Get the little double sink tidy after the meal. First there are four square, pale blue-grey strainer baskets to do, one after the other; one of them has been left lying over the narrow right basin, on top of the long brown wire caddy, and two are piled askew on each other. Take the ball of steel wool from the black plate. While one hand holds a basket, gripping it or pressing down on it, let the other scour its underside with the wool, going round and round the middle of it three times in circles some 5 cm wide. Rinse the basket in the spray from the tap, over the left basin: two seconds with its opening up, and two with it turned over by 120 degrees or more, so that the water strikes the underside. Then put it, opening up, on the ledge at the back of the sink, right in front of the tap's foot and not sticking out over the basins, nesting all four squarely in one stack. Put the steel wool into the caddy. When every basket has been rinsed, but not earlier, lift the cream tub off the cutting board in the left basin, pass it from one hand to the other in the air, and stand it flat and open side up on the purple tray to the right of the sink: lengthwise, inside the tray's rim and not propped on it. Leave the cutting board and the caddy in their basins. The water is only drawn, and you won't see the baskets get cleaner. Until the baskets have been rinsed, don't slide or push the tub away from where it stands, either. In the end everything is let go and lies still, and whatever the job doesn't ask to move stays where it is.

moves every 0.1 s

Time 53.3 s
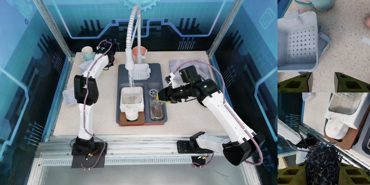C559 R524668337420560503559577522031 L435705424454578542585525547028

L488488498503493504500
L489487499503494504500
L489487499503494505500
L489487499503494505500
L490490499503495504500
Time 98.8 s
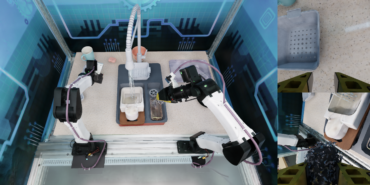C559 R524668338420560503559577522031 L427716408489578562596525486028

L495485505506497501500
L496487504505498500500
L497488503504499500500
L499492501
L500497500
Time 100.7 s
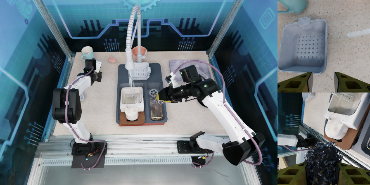C559 R524668338420560503559577522031 L425713411487574566596526490028

L494535531
L494536534
L497523529501503500500
L500516528503504500500
L501513527503504500500
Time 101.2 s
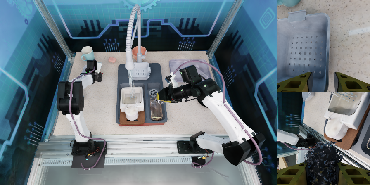C559 R524668338420560503559577522031 L423723417486576564596526491028

L501515528502504500500
L501518524500504500500
L501515518500504500500
L501513515500503500500
L501513515500503500500
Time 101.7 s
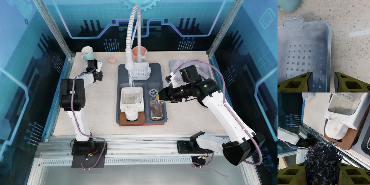C559 R524668338420560503559577522031 L422726422486575565596526491028

L501514516500503500500
L500516516499503500500
L500516515499503500500
L500514514500503500500
L501512512500504500500
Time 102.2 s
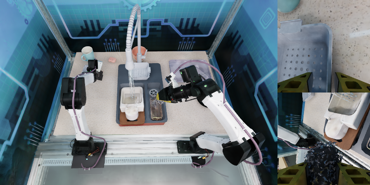C559 R524668338420560503559577522031 L422729424486574565596526491028

L501511511499504500500
L501511510499504499500
L501511510499503499500
L502512509499503500500
L502512509499503500500
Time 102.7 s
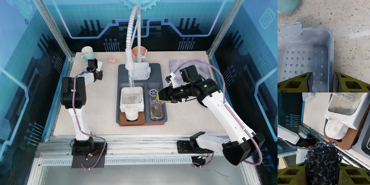C559 R524668338420560503559577522031 L421729426486574566596526490028

L502510506499503500500
L502505503
L501500503
L500498503
hold
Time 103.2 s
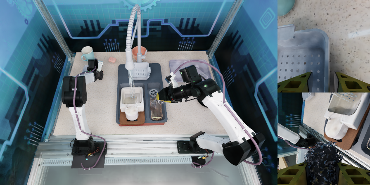C559 R524668338420560503559577522031 L422731427488574566596526488028

hold
L500502499
L500502499
hold
hold
hold
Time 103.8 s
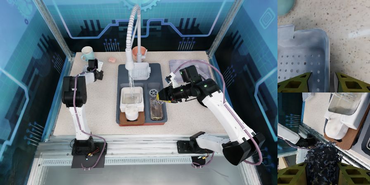C559 R524668338420560503559577522031 L422731427488575566596526488028

L500500499499500500472
L500500499499500500472
L500500499499500500491
hold
hold
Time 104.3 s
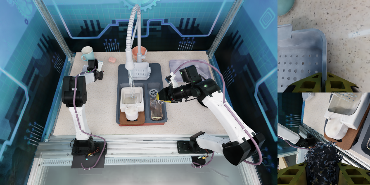C559 R524668338420560503559577522031 L422731427488575565596526488003

hold
hold
hold
L501495499501500499498
L501488501503499499498
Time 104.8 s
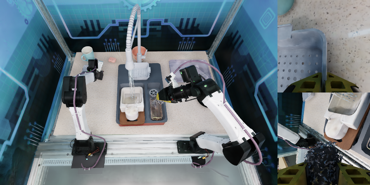C559 R524668338420560503559577522031 L422731427488575565596526488003

L509475501507497495498
L517462500510495491498
L529452497513493485498
L541443493516491480498
L550442489517490476498
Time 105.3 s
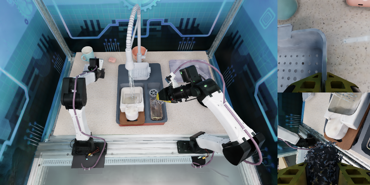C559 R524668338420560503559577522031 L429724426492572569599516496003

L551444487517489473498
L547447485517489471498
L543448484517488471498
L542446482517488470498
L542443482517488470498
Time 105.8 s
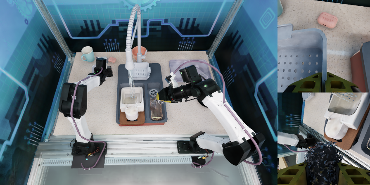C559 R524668338420560503559577522031 L447711421503563577599486507003

L541442480517489469498
L538442478518489469498
L535444475518489469498
L532445474517488469498
L530444473517488469498
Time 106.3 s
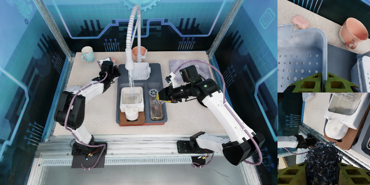C559 R524668338420560503559577522031 L464697412515550585588454511003

L527444472518488469498
L524446470518488468498
L522448469517488468498
L519450468517489467498
L518451467517490467498
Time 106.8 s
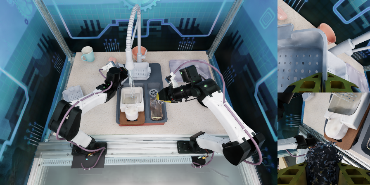C559 R524668338420560503559577522031 L478685401522533592568428510003

L508460475514491474498
L507461474513491473498
L507462471513491471498
L510464462513493468498
L512463458513494465498
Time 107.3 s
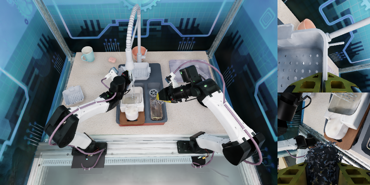C559 R524668338420560503559577522031 L487678390525519595547412506003

L508465458512494463498
L505466458510493462498
L502470457508494462498
L500473456507494461498
L497478455505495461498
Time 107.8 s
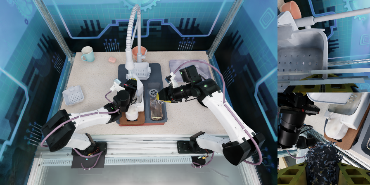C559 R524668338420560503559577522031 L496673374529505596514401501003

L495481455503496461498
L492484455501496461498
L489485458500496462498
L486486470500496469498
L484489475499496472498
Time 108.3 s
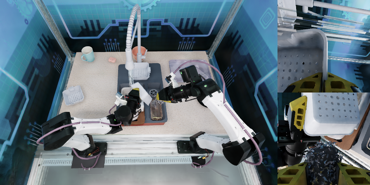C559 R524668338420560503559577522031 L500671359530496595481402502003

L483490478498496474498
L485493476498498476498
L485494479498498479498
L484494484499498482498
L484495487499498484498
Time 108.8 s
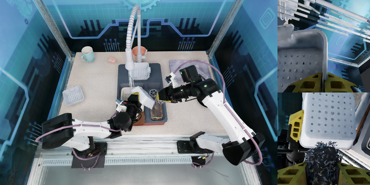C559 R524668338420560503559577522031 L500671352529493595464407504003

L485495487499498486498
L486496487498499486498
L487497487498499487498
L486498487498500487498
L486498489499499489498
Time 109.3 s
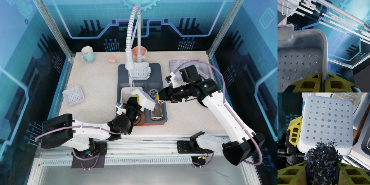C559 R524668338420560503559577522031 L499671349528493596457410506003

L486498492499499490498
L487496494499499492498
L488497495499499493498
L488498495499499494498
L489499495500499495498
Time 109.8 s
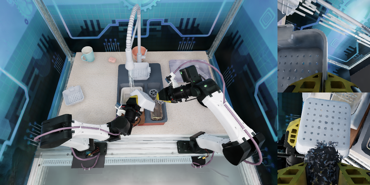C559 R524668338420560503559577522031 L497670348528492596452412506003

L491499496500499496498
L494498498500500497498
L497498499
L499498499
L501501500
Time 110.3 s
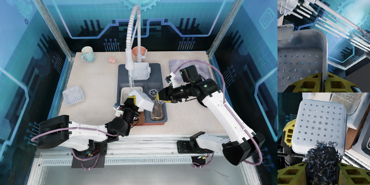C559 R524668338420560503559577522031 L495669347527491596449414506003

L501502500
L501502500
L501502500
L501502500
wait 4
R492504505
R484509511500500501490
R475518518500500502490
R470526522
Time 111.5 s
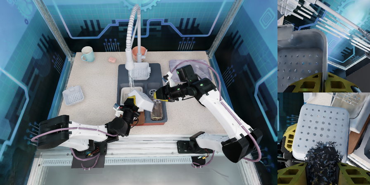C559 R520671340419559502558578522031 L495670347527491596449414506003

R477523519501501502490
R482524521502502502490
R486527523503502502490
R483524526
R481519528
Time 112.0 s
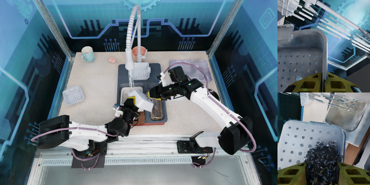C559 R514680348418558502557579521031 L495670347527491596450414506003

R475504524 L502498500
R469491520 L502497500
R468473504 L502496500
R470463489 L502496500
R485468476 L502496500
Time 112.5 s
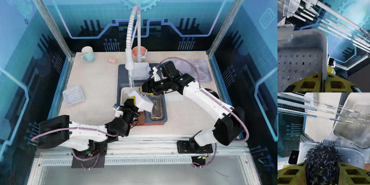C559 R504675353418557504556579524031 L495671347527492596451413506003

R500477469 L502496500
R515490466497501498490 L502496500
R522499467497500498490 L502496500
R529518478497501497490 L501497501
R532533488496501496490 L500498501
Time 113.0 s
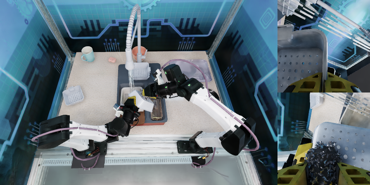C559 R509671344417556506556580524031 L495670347528491596450414507003

R524531493496500496490 L500497500
R513529503497498498490 L500497500
R504524509499495500490 L500498500
R495522515499495500490
R488521520499496500490
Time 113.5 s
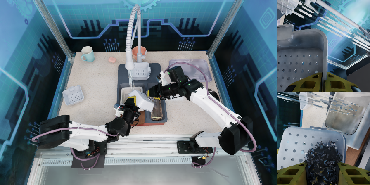C559 R514680350419559506559579519031 L496670347528491596450414506003

R476506517500496500490
R469490514502496501490
R467472499502496502490 L499498500
R469463485502497502490
R484468473
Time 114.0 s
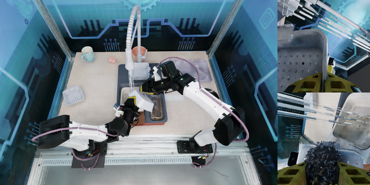C559 R504675354418557506557579524031 L495670347527492596451413506003

R499477466
R514491464496499498490
R521500464496499498490
R528519475495500497490
R531534485495500497490
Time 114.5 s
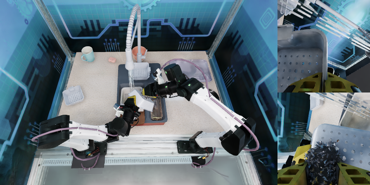C559 R509670345417556507556579524031 L495669347527491596449414506003

R524534490494499496490
R513532501496497497490
R503527508498495499490
R494524515498495500490
R488522519498496500490
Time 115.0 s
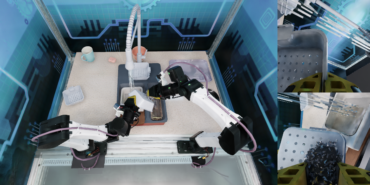C559 R513680350419559506559579519031 L496670347527491596450414506003

R477507515500495500490
R469491512501495501490
R467473498502495502490
R469463485502497501490
R484469473
